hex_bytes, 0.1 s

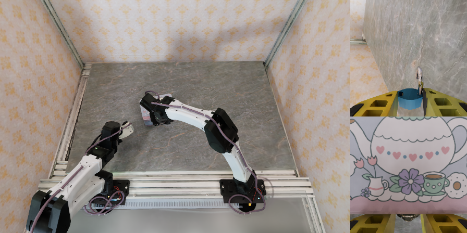R -67 892 484, -8 94 32, 97 0 26, 22. L -293 866 427, -20 59 78, 38 78 -49, 23. Camera 955, 0 87 49, 100 0 0

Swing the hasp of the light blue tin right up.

7FE80480A800800800801800800800800800800DFD
